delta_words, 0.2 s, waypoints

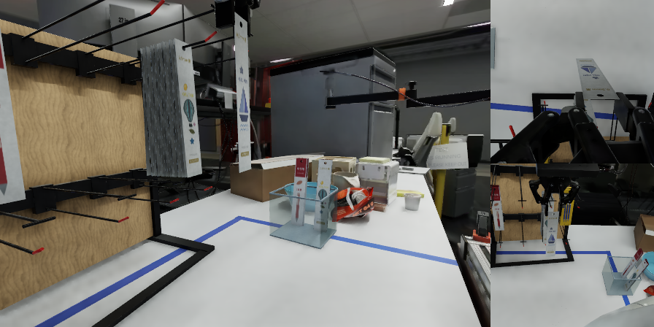R -11 -128 317, 0 100 0, -46 0 -89, 33. Camera 267, 0 13 99, 100 2 0

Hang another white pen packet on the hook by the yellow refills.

R left 9 away 9 tipaway 0 close 33
